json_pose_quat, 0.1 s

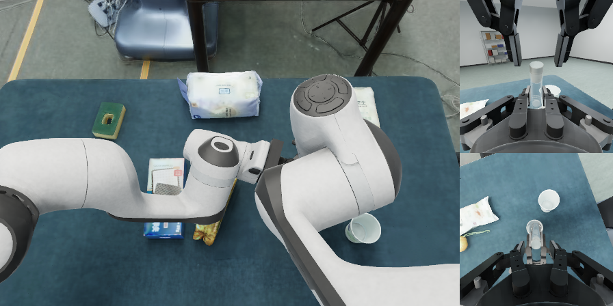R 444 -254 227, -2 -27 -96, -94 33 -7, 46. L 447 -267 156, -32 -94 -14, -94 33 -6, 20. Camera 239 -51 868, 39 0 -92, -3 -100 -1
{"right": {"position": [0.444, -0.254, 0.227], "rotation": [0.089, 0.570, -0.810, 0.106], "gripper": 0.046}, "left": {"position": [0.447, -0.267, 0.156], "rotation": [0.520, 0.423, -0.627, 0.398], "gripper": 0.020}}

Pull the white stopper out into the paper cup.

{"right": {"position": [0.447, -0.256, 0.225], "rotation": [0.092, 0.569, -0.810, 0.106]}, "left": {"position": [0.447, -0.269, 0.156], "gripper": 0.011}}
